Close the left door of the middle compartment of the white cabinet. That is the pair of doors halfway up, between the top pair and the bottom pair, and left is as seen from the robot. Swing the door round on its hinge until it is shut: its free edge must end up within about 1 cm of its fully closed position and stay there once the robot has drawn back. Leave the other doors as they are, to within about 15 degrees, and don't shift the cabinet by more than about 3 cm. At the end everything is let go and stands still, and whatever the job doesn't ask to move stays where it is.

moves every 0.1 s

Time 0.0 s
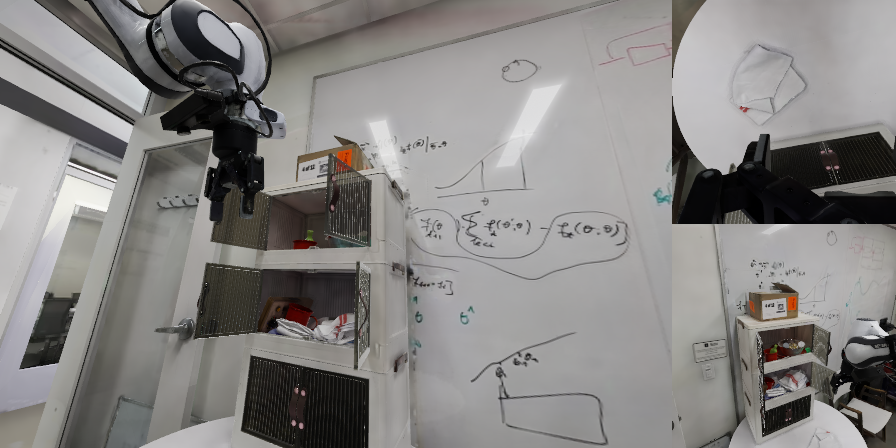C485 R453474357505599514419496558088e392383245

R493502508501502498460
R485505516502504497460
R472509530504509494460
R461513540505512492460
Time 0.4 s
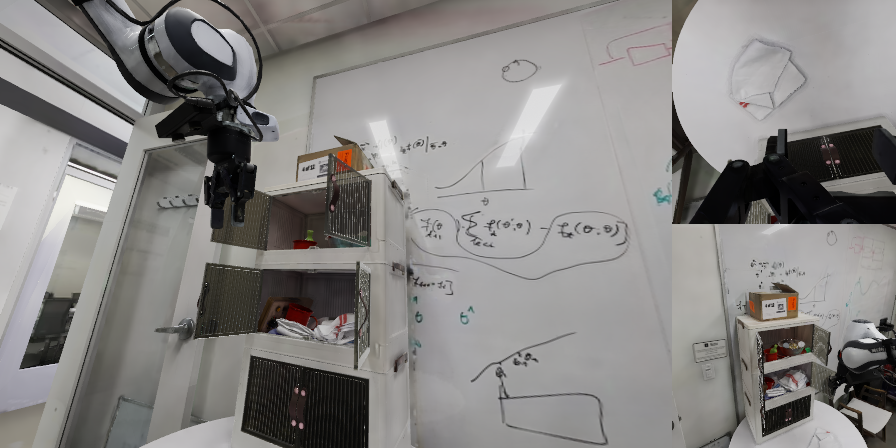C485 R449475361510598516421498562059e391383247

R452517549506514491460
R448519554507516491460
R449521556508516490460
R452521556507517490466
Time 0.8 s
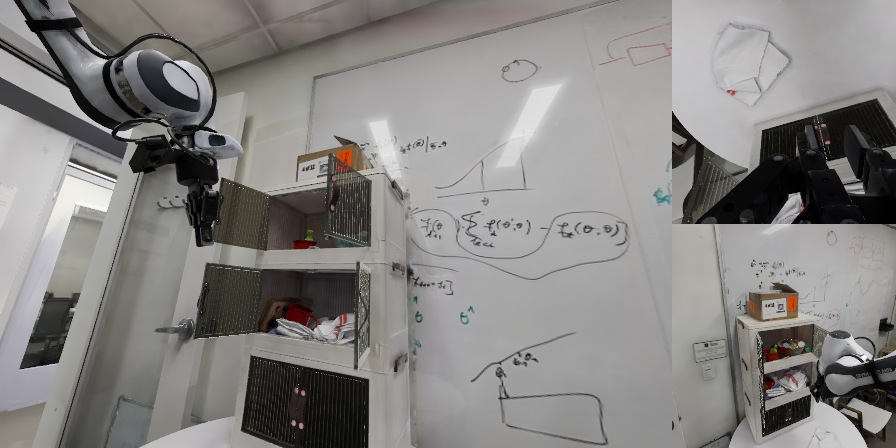C485 R432480376522595520431501572020e389381254

R456521557507517489475
R459520560507517489485
R459520564507517490495
R458521567508517491500
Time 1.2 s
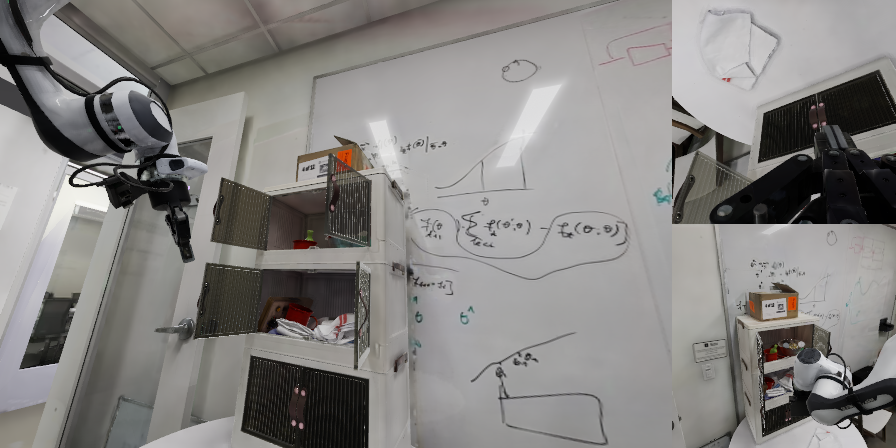C485 R418486391539590522444504583000e387380268

R458522569508517492500
R459524566507517494500
R470515554506514498500
R470515557507514500500
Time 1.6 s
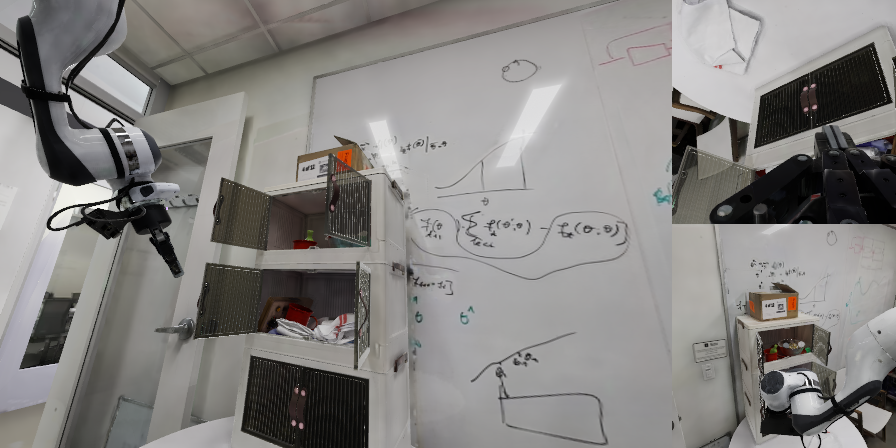C485 R407493405552582522456505589000e399381290

R482510546505511502500
R475519550505513500500
R468528555505514497500
R463535562506516494500
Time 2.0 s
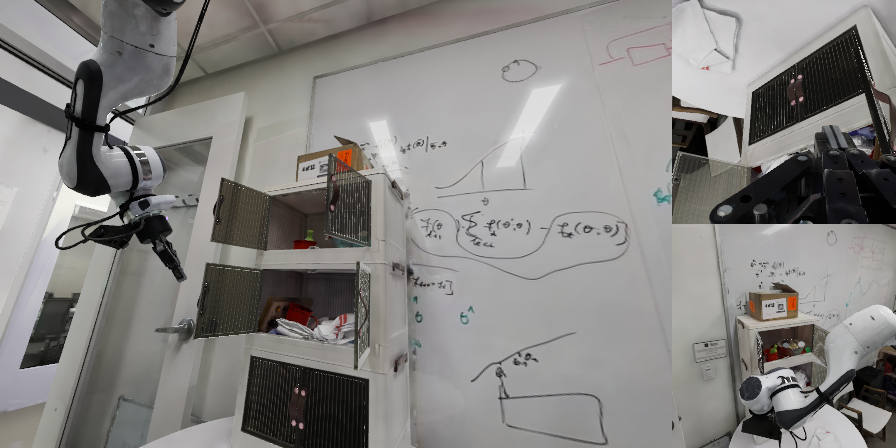C485 R401496418557579522466499594000e415389310

R464545565506517492500
R469552567506518491500
R484557565505519491500
R495559562505519490500
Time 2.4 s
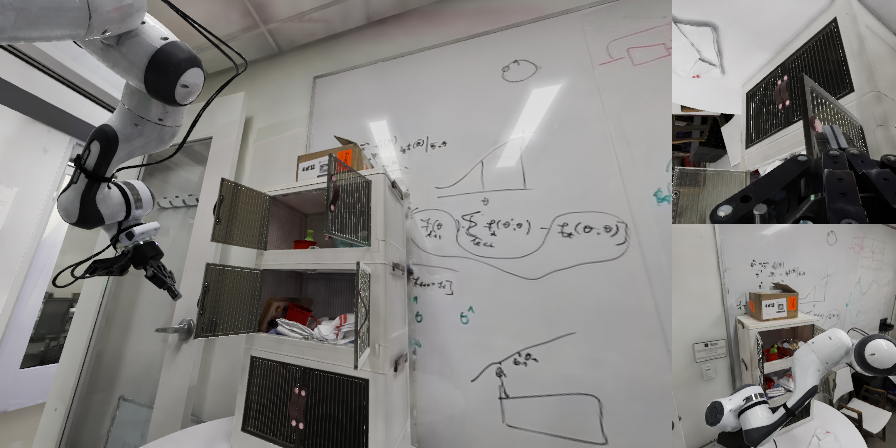C485 R392509434567572517480495598000e412408333

R510555552505517491500
R520549542505516491500
R524538530505513492500
R526528521505512493500
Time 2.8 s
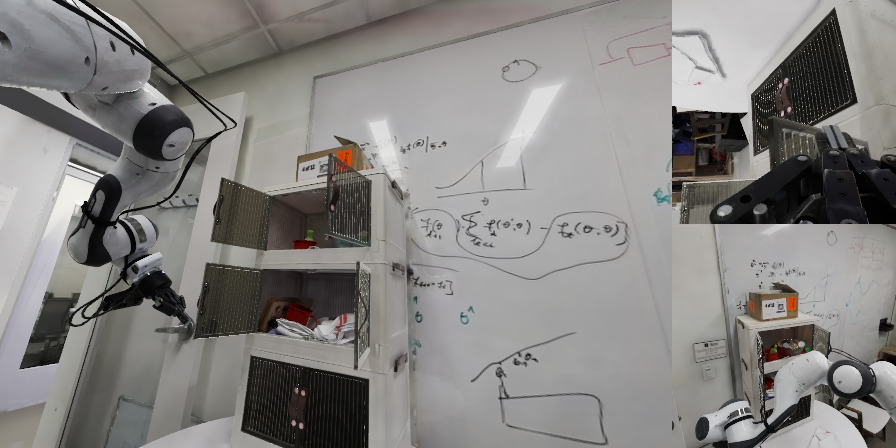C485 R398525445574567510493492599000e405426345

R520517515504509494500
R515509510503507495500
R508502508502504496500
R503498506502503497500
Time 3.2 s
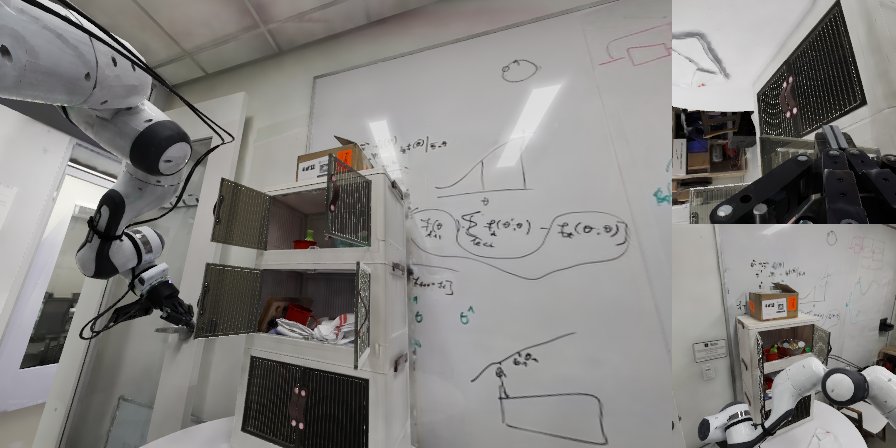C485 R402529447576565507499490600000e404432347

R501496505502502497500
R500496504502501497500
R501496503501501497500
R501497503501501497500
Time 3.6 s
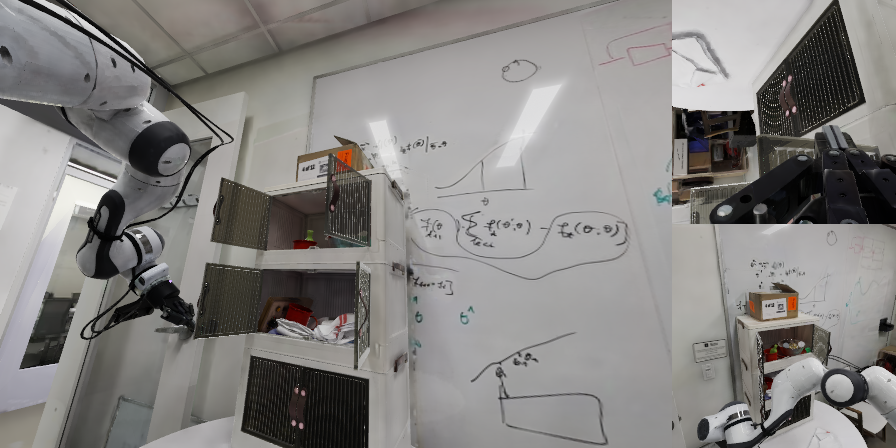C485 R402529447576564507500490599000e404432347

R501497503501501497500
R500499502
hold
hold
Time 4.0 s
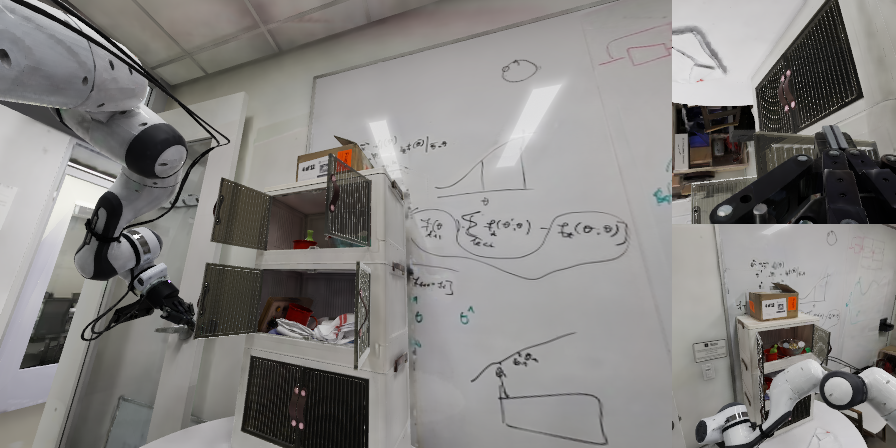C485 R402528448578562507500489599000e402433348

hold
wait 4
R506500494
R511500489
R517499483
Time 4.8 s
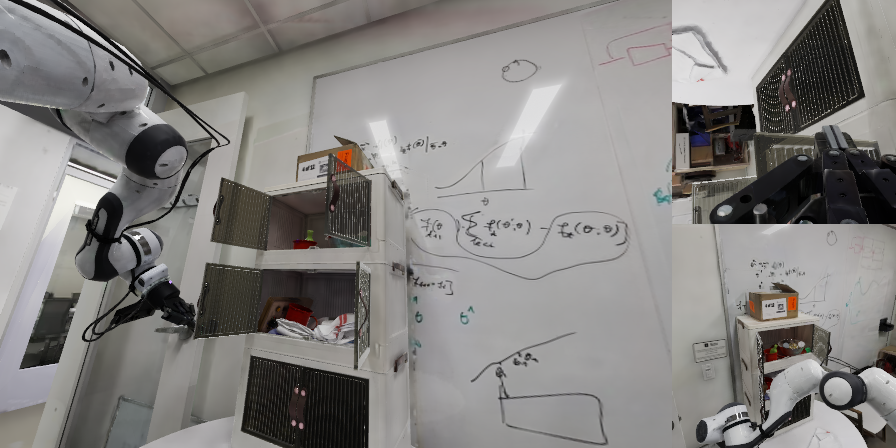C485 R403529447578562506501489599000e403433348

R521498479
R523496476499495501500
R523495476499490501500
R527494473499484502500
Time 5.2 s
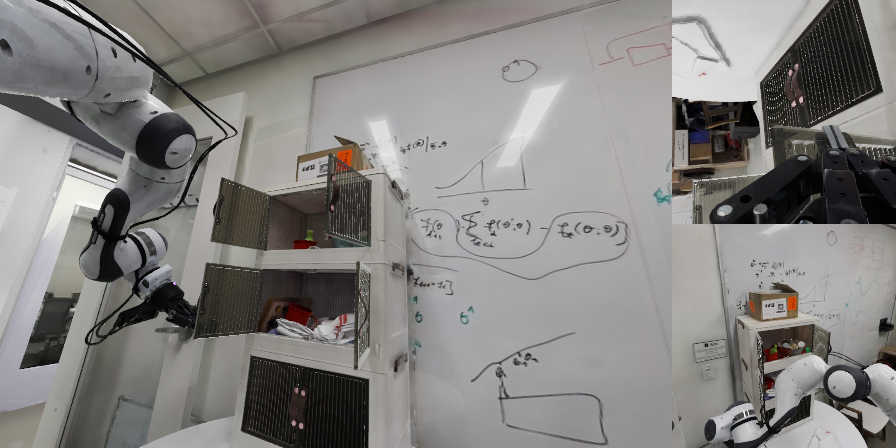C485 R409530444578562508498490599000e408428346

R532494470498481502500
R540494466496477503500
R547493463495474503500
R552493464494473503500
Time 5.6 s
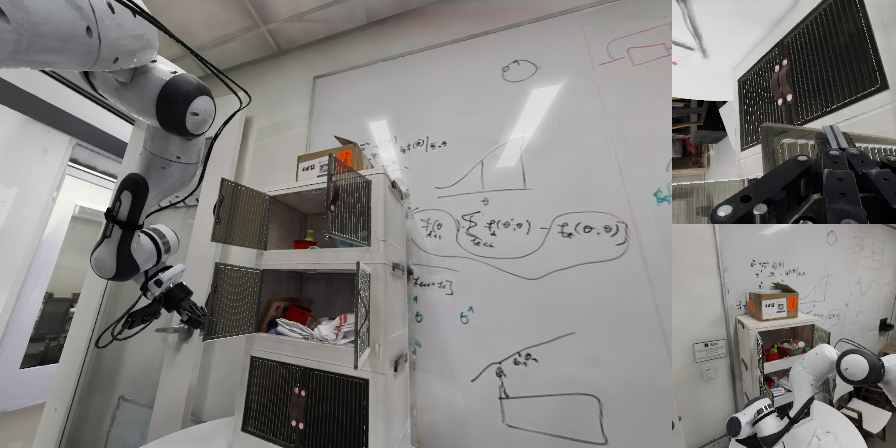C485 R420530440574564522479491597000e417417339

R554493464493473503500
R554493469492475504500
R552493474492476504500
R549493483492477504500
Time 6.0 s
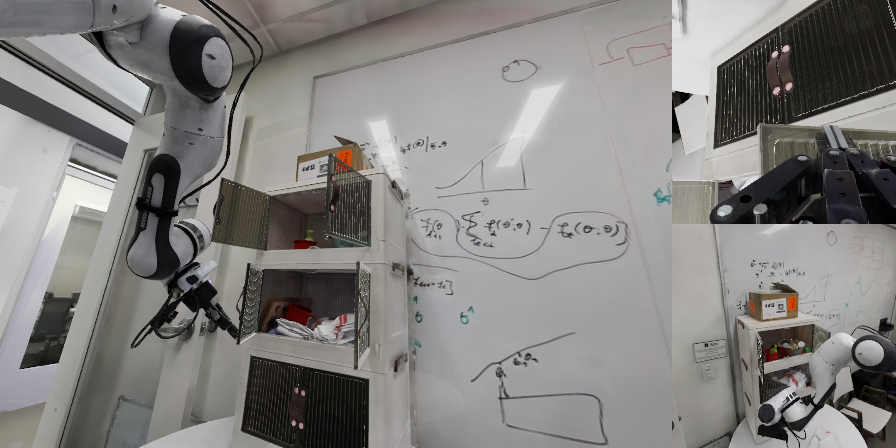C485 R438529436565568534457495590000e427407329

R547494490492478504500
R545496498492480505500
R543497505493482505500
R539497513494484504500
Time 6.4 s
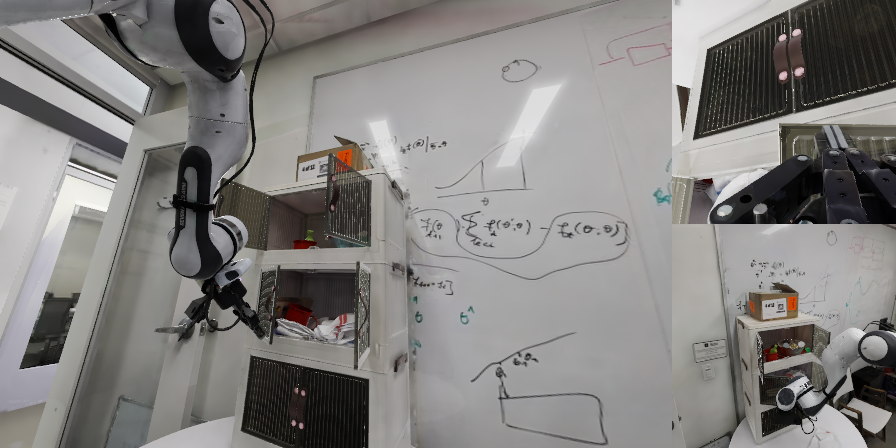C485 R455528436556572540443499582000e435405324

R535497521495485504500
R527500526496488504500
R521504527496490504500
R515507525497493505500
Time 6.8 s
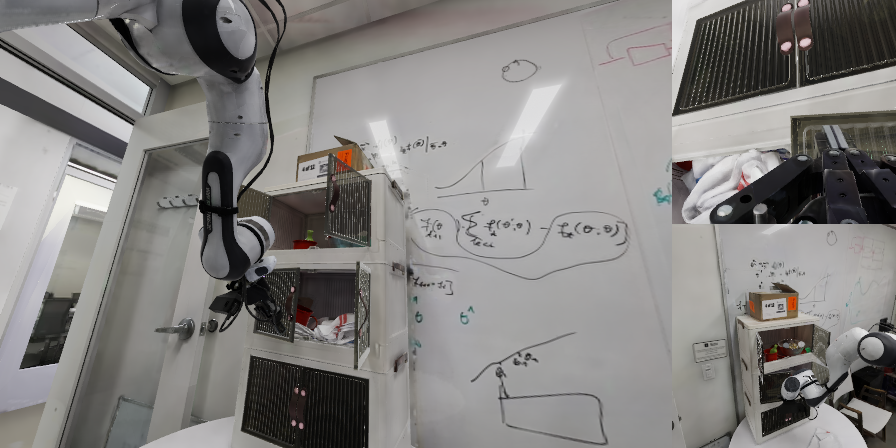C485 R465526443552574543435502576000e440408324

R511507524498495505500
R507506521498496505500
R505505518499497504500
R503504515499497504500
